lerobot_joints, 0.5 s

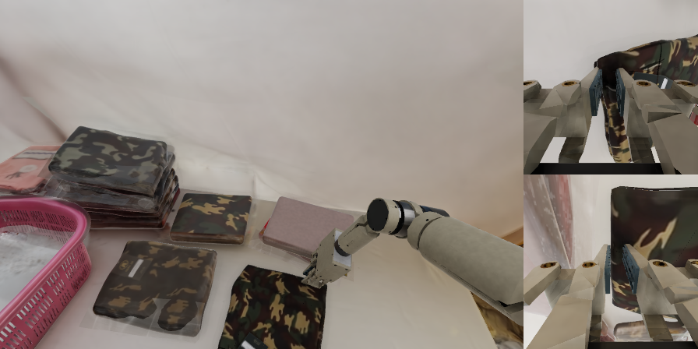R joints -122 -109 -102 37 34 52 104, 763 -119 37, 22 25 -94, -95 27 -15, 13. L joints -43 109 21 -82 119 -75 -5, 531 74 32, 47 -5 -88, 85 -26 47, 13. Base. Camera 408 1 627, 80 0 -60, 0 -100 0
{"right_j1.pos": -121.8, "right_j2.pos": -108.8, "right_j3.pos": -102.4, "right_j4.pos": 37.4, "right_j5.pos": 33.6, "right_j6.pos": 51.7, "right_j7.pos": 104.2, "right_grip.pos": 18, "left_j1.pos": -43.1, "left_j2.pos": 109.1, "left_j3.pos": 20.9, "left_j4.pos": -82.2, "left_j5.pos": 119.2, "left_j6.pos": -75.1, "left_j7.pos": -5.1, "left_grip.pos": 18, "forward.pos": 0.0, "left.pos": 0.0, "turn_left.pos": 0.0}

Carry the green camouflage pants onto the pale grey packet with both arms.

{"right_j1.pos": -121.8, "right_j2.pos": -107.7, "right_j3.pos": -99.4, "right_j4.pos": 37.6, "right_j5.pos": 29.9, "right_j6.pos": 50.8, "right_j7.pos": 105.3, "right_grip.pos": 0, "left_j1.pos": -42.6, "left_j2.pos": 109.0, "left_j3.pos": 20.7, "left_j4.pos": -82.1, "left_j5.pos": 119.5, "left_j6.pos": -75.4, "left_j7.pos": -5.2, "left_grip.pos": 0, "forward.pos": 0.2, "left.pos": 0.1, "turn_left.pos": 0.0}
